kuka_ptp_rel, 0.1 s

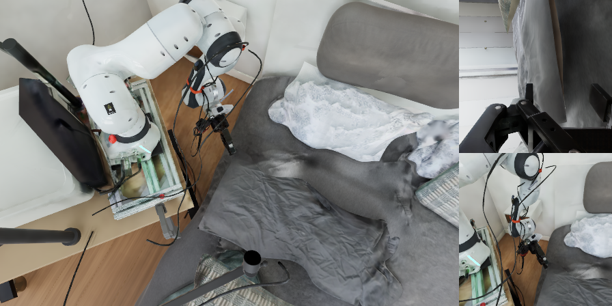R joints 10 72 7 -117 -81 95 102, 312 -128 112, 5 -98 -18, -1 18 -98, 62. Camera 167 -456 1215, 11 28 -95, 93 -37 0

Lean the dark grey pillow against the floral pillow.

PTP_REL {A1 -0.49, A2 0.36, A3 -0.83, A4 0.18, A5 -0.79, A6 0.50, A7 0.26}
GRIP(57.0)
